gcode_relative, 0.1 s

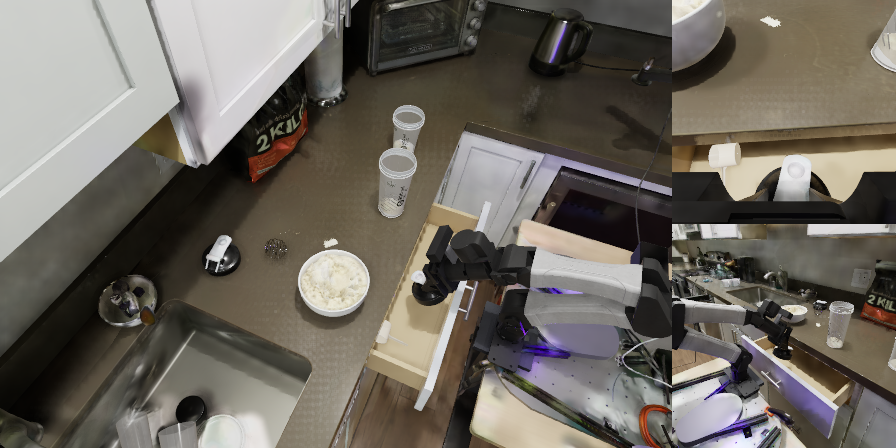R 225 -6 -27, 74 -4 -67, -4 -100 1, 41. Camera 199 600 928, 26 -56 -79, -90 -43 0

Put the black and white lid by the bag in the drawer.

G91 G1 X4.7 Y0.7 Z-13.5 A-0.1 B0.4 C0.2 S0.0
